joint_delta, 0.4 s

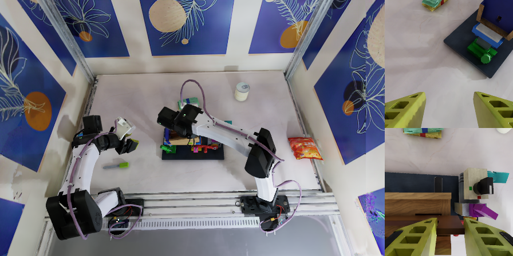R joints 60 111 107 -80 34 57, 278 -25 185, 51 -21 -84, -4 -97 22, 26. L joints 11 62 43 -43 39 51, 261 249 143, 47 -55 -70, -75 -66 1, 50. Camera -169 -15 949, 51 1 -86, -2 -100 -2

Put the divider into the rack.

R507520523513484505474 L500500500500500500501
